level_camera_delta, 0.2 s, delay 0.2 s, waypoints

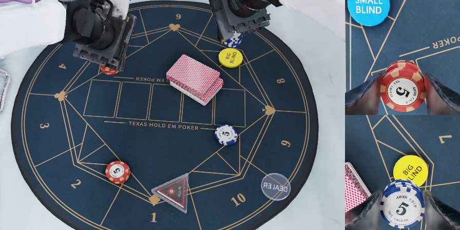R 111 641 628, -23 82 53, 92 1 38, 39. L -120 666 577, 22 81 54, 92 1 -38, 39. Camera 731, 0 83 56, 100 0 0

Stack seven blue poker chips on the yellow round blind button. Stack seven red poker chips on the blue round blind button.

R508518513499499501461 L495488547503501499461
